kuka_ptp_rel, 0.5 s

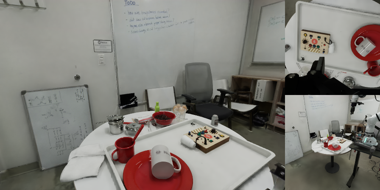R joints 5 -55 8 -145 0 96 3, 286 58 596, 13 -10 -99, -13 99 -12, 84. Camera 127 485 445, 85 -46 -26, -48 -87 -3

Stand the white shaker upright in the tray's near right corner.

PTP_REL {A1 -0.61, A2 1.85, A3 1.40, A4 -6.12, A5 -1.14, A6 9.59, A7 0.62}
